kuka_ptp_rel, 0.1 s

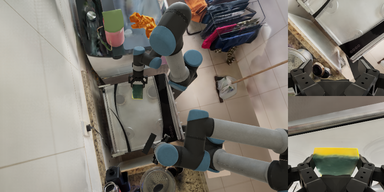R joints -224 -69 150 -151 -56 54, 362 -200 -45, 19 60 -78, -97 26 -4, 72. L joints -204 -116 115 -89 -90 17, 335 226 313, 0 0 -100, -66 -75 0, 85. Camera 396 131 1273, -5 -19 -98, -97 23 0

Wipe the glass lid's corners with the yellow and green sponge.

R: PTP_REL {A1 -0.44, A2 -0.50, A3 0.24, A4 1.20, A5 -0.73, A6 -1.88}
R: GRIP(32.2)
